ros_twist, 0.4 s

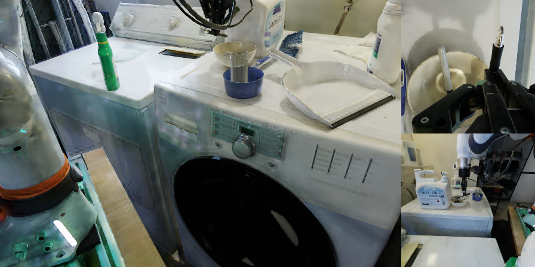R 564 250 116, -12 16 -98, -35 91 19, 10. Camera 90 -493 349, 38 73 -57, 86 -51 -8

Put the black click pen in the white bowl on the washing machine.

twist: {linear: {x: 0.013, y: -0.029, z: 0.001}, angular: {x: -0.01, y: 0.06, z: -0.09}}
gripper: {position: 0.000}
